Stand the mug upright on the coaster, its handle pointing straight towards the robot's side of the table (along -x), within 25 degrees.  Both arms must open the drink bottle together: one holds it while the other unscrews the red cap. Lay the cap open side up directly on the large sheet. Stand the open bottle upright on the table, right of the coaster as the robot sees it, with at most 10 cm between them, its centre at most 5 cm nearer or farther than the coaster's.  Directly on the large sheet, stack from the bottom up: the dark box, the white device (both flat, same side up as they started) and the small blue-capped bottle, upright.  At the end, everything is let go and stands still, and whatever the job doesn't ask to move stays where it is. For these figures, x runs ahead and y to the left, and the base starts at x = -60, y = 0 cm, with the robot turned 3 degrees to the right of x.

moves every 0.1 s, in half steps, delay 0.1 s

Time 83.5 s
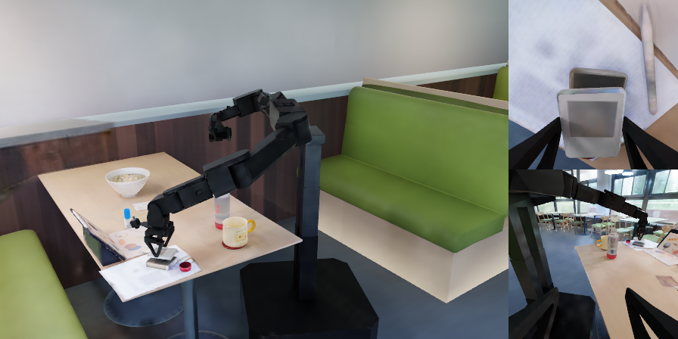C521 R460674806529502404404500471071e501631875 L418718601495600501522500597063e489635613

L497524508
L499528508
L501530508
L501528510
L499526508
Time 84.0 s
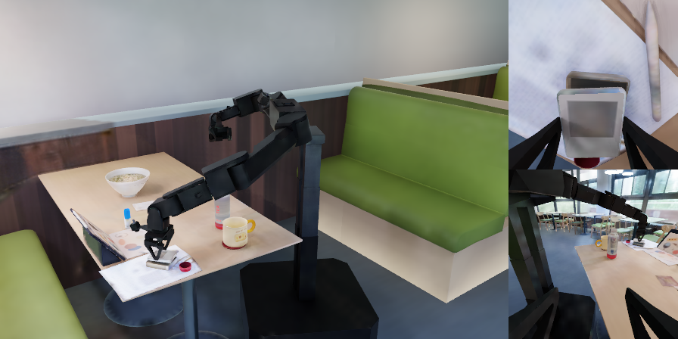C521 R460674806529502404404500471071e501631875 L418721602495600501522500598063e488637614

L501522508
L501520508
L501516508
L501516508
L501516508
L501516508
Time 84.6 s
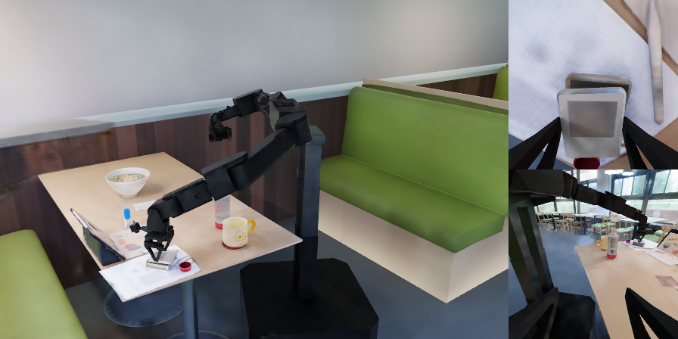C521 R460674806529502404404500471071e501631875 L418722602495600501522500597063e487638614

L501512508500502498526
L500506502500502498526
L500502500500500500519
hold
hold
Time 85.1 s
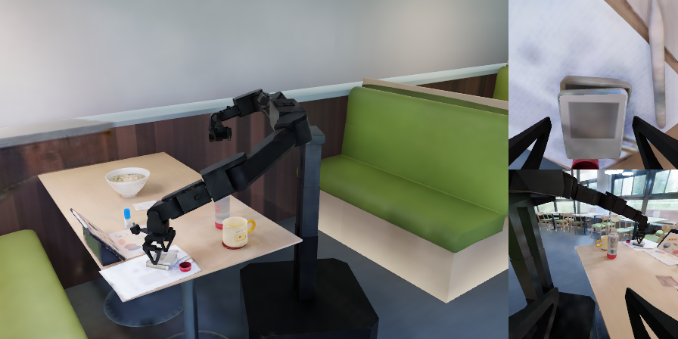C521 R460674806529502404404500471071e502631875 L418724602496600501523500597086e486639615

hold
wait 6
L502480500
L502458500
L498438498500502502500
L489424495501502508500
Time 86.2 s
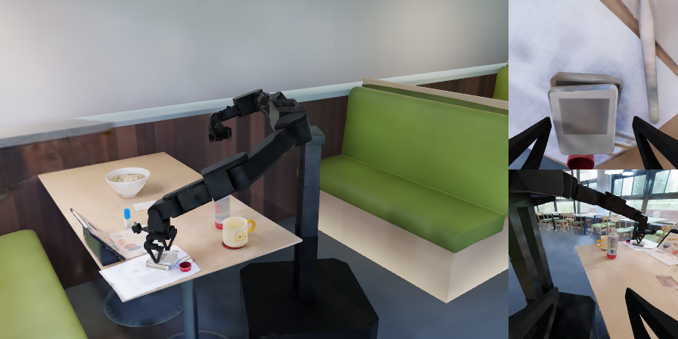C521 R460674806529502404404500471071e501631875 L419722604499600501524500597086e487638614

L476436517502508512500
L471456537502514514500
L463472554502518516500
L460476560502518518500
L458480561503516523500
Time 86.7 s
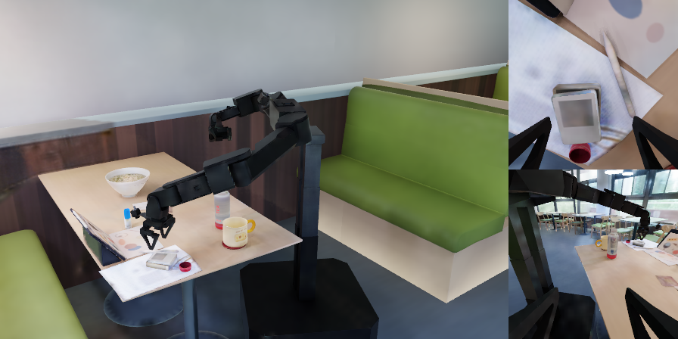C521 R460674806529502404404500471071e501631875 L414713611489599502533501594086e490634612

L457484567505518527500e504510497
L459488569504516529500e509516495
L467502574508514529500
L475510571506514529475
L473504569508512531475
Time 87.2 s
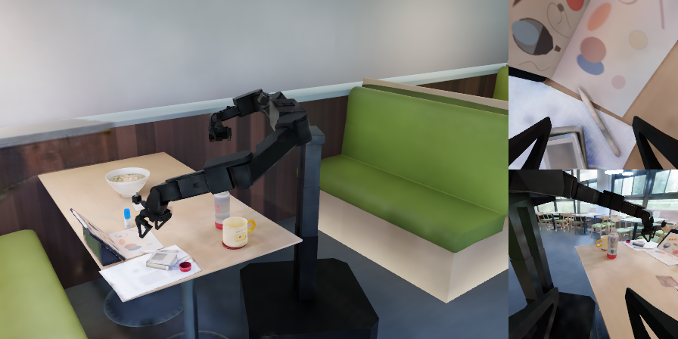C521 R460674806529502404404500471071e501631875 L403711626464593508544509589081e491636612

L473502567510510532486
L476504564510506532500
L476506565512504530500
L477504572517506526500
L473504573517504524500
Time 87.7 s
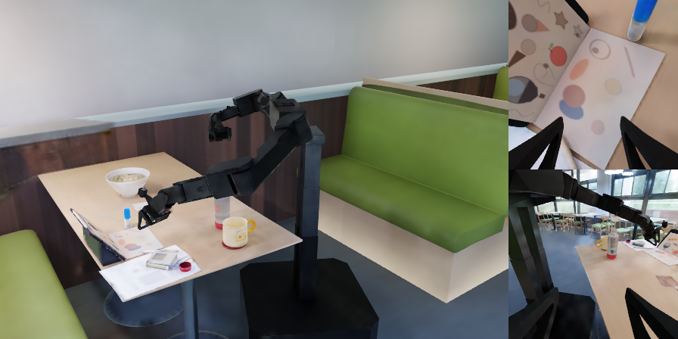C521 R460674806529502404404500471071e501631875 L395712641439577518544514588060e492642612

L470502581517502522500e486544518
L474502581518502516500e485544520
L479498574519500510500
L484496550513500506500
L485492542511500505500
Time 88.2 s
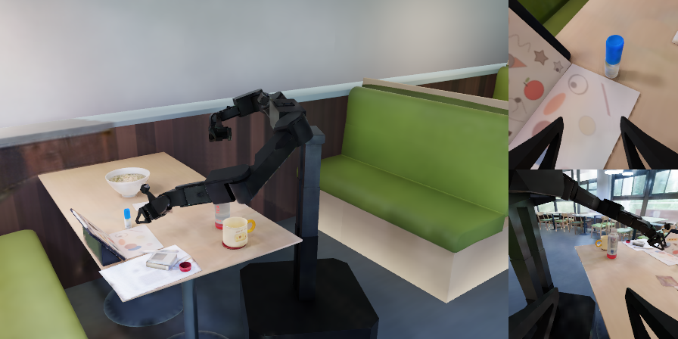C521 R460674806529502404404500471071e501631875 L389712656427563527542510590060e489650615

L487494537512498503500
L489496539512500501500
L491496537510500501500
L493496527508500501500
L491500523508500501500
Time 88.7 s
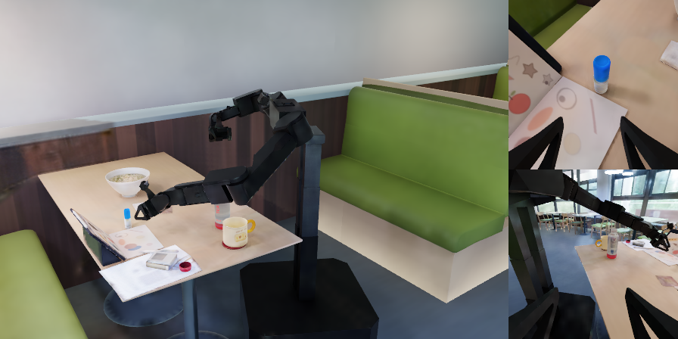C521 R460674806529502404404500471071e501631875 L387711662425558530541505591060e487653617

L487502521508500501500
L487504521506500499500
L486506514506498499500
L487504506506496501500
L491506505
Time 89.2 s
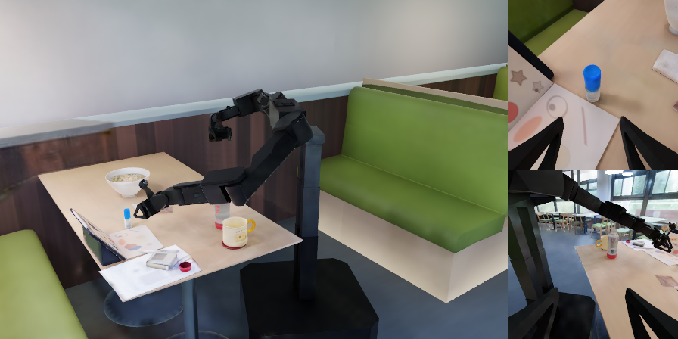C521 R460674806529502404404500471071e501631875 L385711666424556533541501591060e485654619

L496504503
L496502501
L496500503
L496500503
L498500504
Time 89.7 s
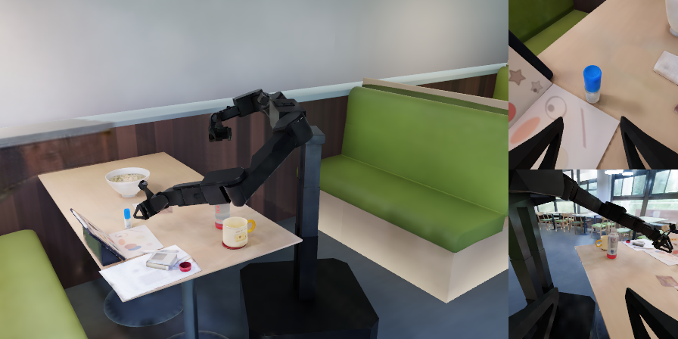C521 R460674806529502404404500471071e501631875 L384711667424556534541500591060e485655620

hold
hold
hold
L483510506
L468520512
L455530519
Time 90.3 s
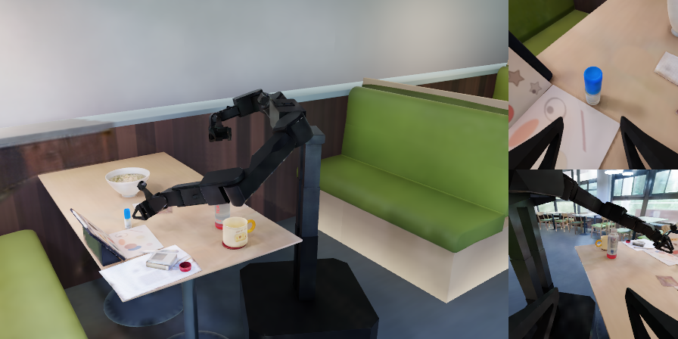C521 R460674806529502404404500471071e501631875 L382713668424555534540500592060e483656622

L451534518496500498500
L455532508
L459526503
L464514495
L469508494
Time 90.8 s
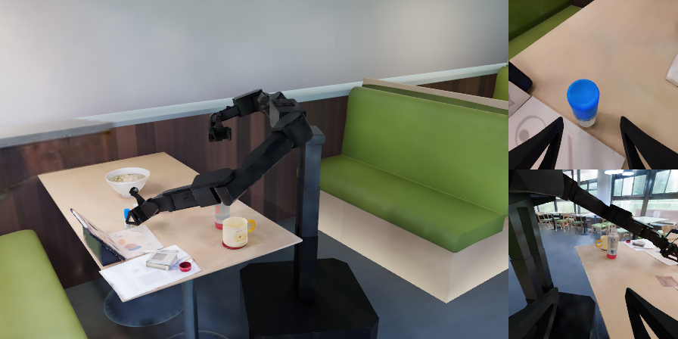C521 R460674805529502404404500471071e501631875 L373721673425557535540497591060e474660632

L476504497
L478502499
L484498500
L484494498
L490490497
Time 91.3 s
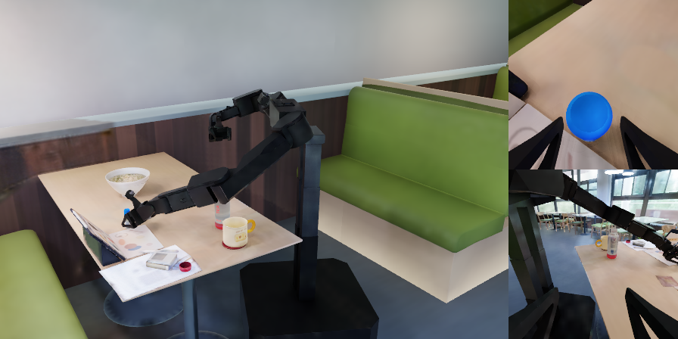C521 R460674805529502404404500471071e501631875 L369725674425557534539497592060e470661638

L493490495
L494488497
L494488497
L494490497
L494490497
L494490497498502502460
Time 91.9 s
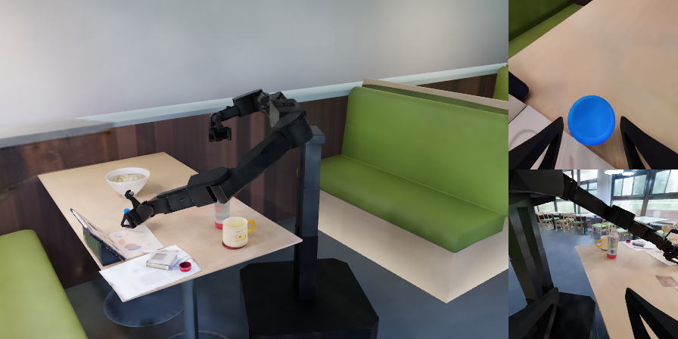C521 R460674805529502404404500471071e501631875 L368724674425557533540499592060e470661638

L498494498500502502460
L498498498500500502464
L500500500500500500484
L502500500500500500486
L502500500500500500486
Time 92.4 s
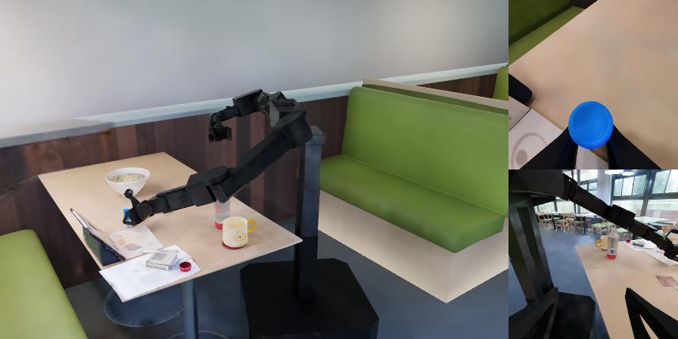C521 R460674805529502404404500471071e501631875 L368723674424556534540499592026e470660638

L502500500500500500486
L508486497
L515474494
L517462492
L514460482
L506468485
L501478494e512502487
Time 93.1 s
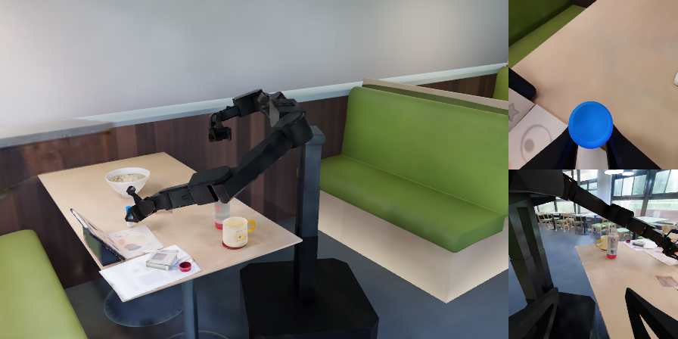C521 R460674805529502404404500471071e501631875 L371720673425557533541501591026e472659634

L499486494e509504493
L501492494
L506504497
L507506495
L507506493
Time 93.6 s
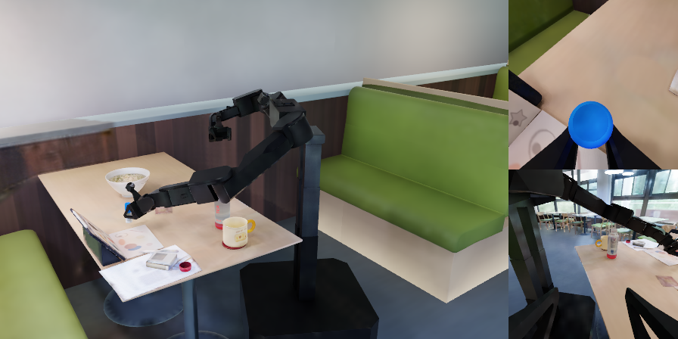C521 R460674805529502404404500471071e501631875 L370716673424556533541501591026e473658633

L505504491
L503500494
hold
hold
hold
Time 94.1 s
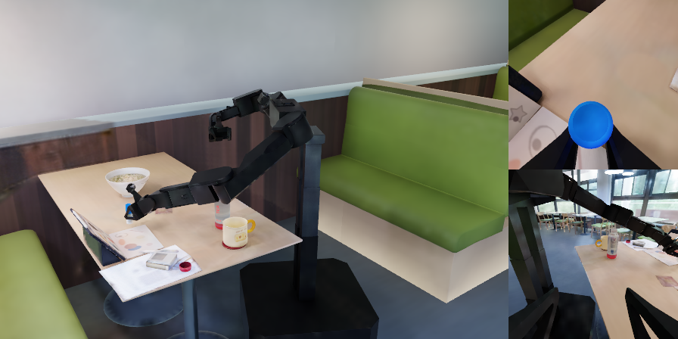C521 R460674805529502404404500471071e501631875 L371717672424556533540500591026e474658632

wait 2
L511484489
L521470480
L531464460
L536466450
L539476444
L539486442
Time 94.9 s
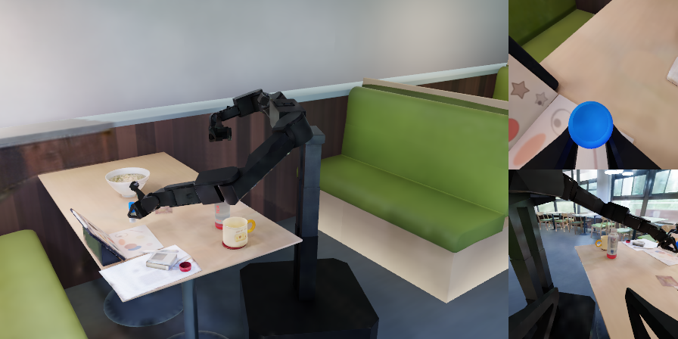C521 R460674806529502404404500471071e502631875 L377712664424556533540501592026e481655624

L539494442
L539496442
L538494438e546498467
L536494438e546498469
L536496436
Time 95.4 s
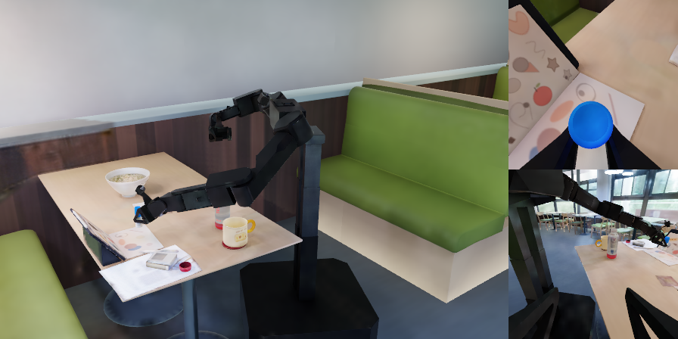C521 R460674806529502404404500471071e501631875 L387710649425556534541499591026e492653614

L536494436
L536494434
L536494434500496500490
L536494434500492500490
L538492434500492500490
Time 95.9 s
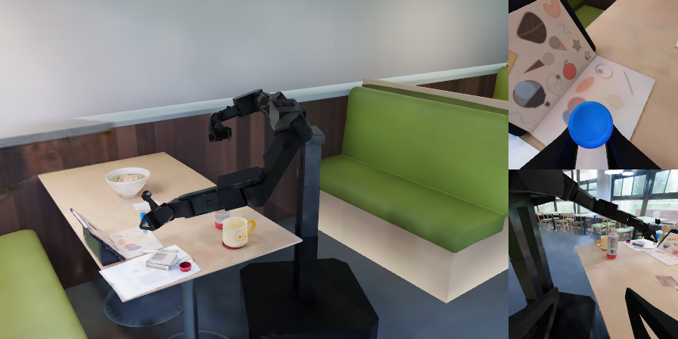C521 R460674806529502404404500471071e501631875 L396709633424556533539500592026e502650608

L540490438500494500490
L540490440500492500490
L540490440500492500490e547492482
L542490441500492500490e546492484
L540488438502492500490
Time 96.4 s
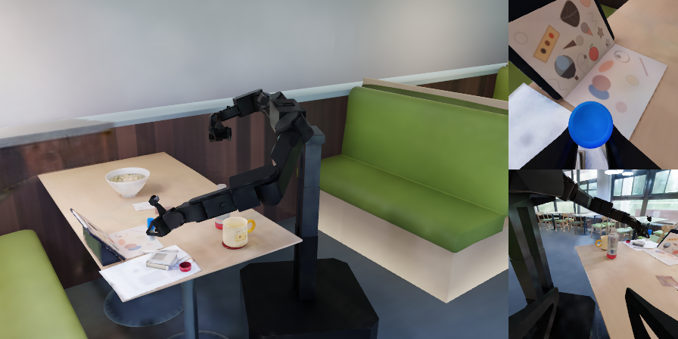C521 R460674806529502404404500471071e501631875 L406707618422556528533500594026e513646603

L542488439
L538492438500494500490
L534502440498492500490
L523504459
L513518475
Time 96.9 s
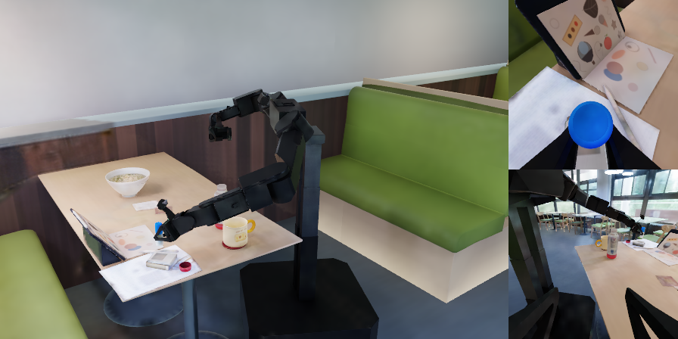C521 R460674806529502404404500471071e501631875 L416706606421556525531500595026e520643600

L506528485
L505530489
L501530494
L497532506
L497536510
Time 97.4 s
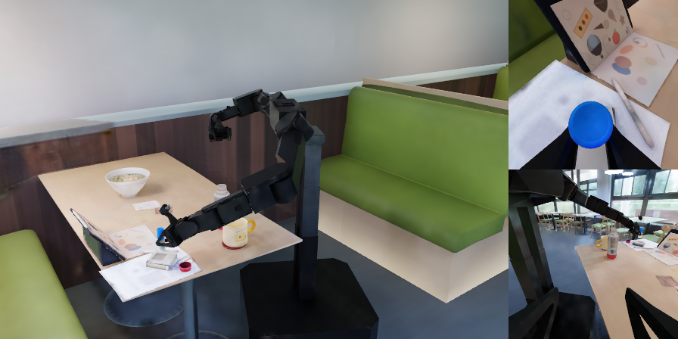C521 R460674806529502404404500471071e501631875 L418708602420555524529501596026e521643600

L497528512
L495524509
L495526507
L497530510
L499530510
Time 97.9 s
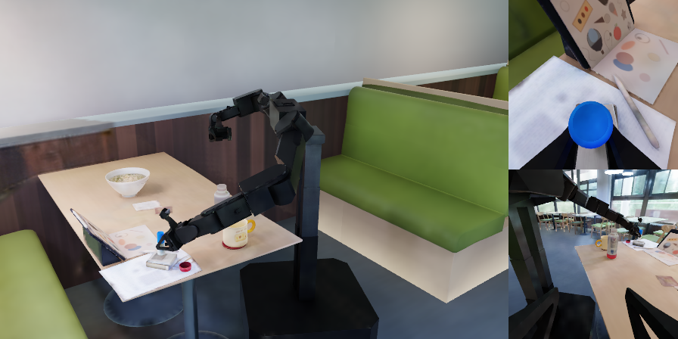C521 R460674806529502404404500471071e501631875 L417712602420555524529500596026e520645600

L497526510
L497520508
L497516510
L497514510
L497514510
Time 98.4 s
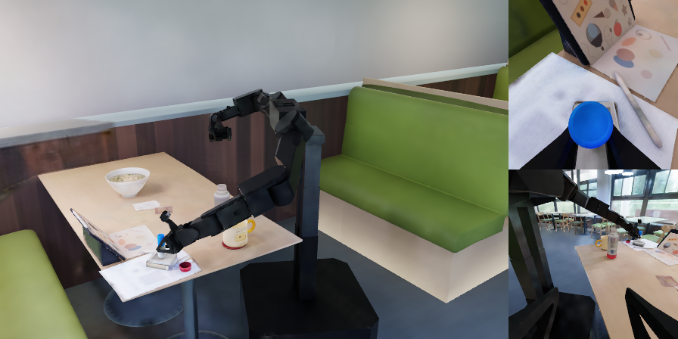C521 R460674806529502404404500471071e501631875 L418714602420556524529500596026e519646601

L497514510
L497508508
L498504504
hold
L500502502500500500537
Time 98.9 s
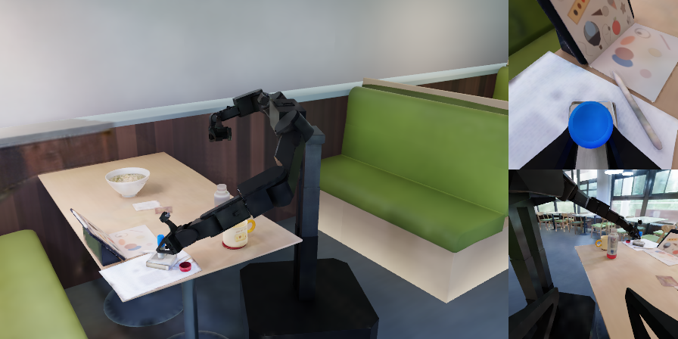C521 R460674806529502404404500471071e501631875 L417715603421556524529500596025e518647601

L500502502500500500537
L500500502500500500528
L500498500500500500508
hold
hold
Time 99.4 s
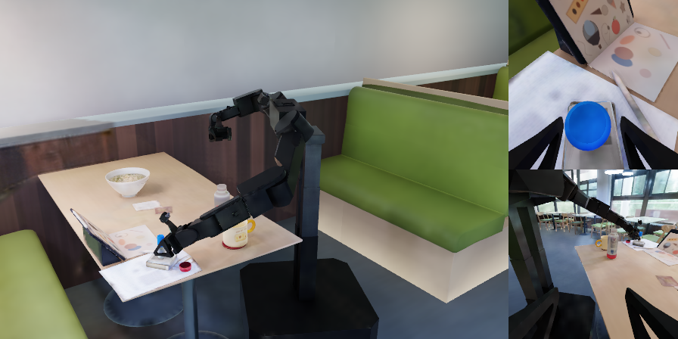C521 R460674806529502404404500471071e501631875 L417716603421556525530500596060e519646601

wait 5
L515484494
L527468491
L544452483
L551440476
L551438480
L548438484
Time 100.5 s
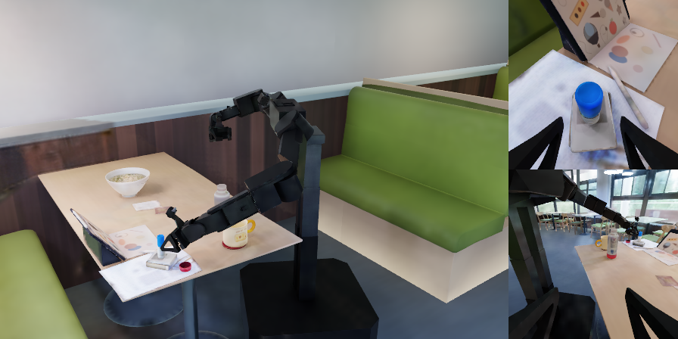C521 R460674806528502404404500472071e502631875 L425709601421557524530500595060e526640599

L548440488
L548442486
L540450487
L531458490
L517474496
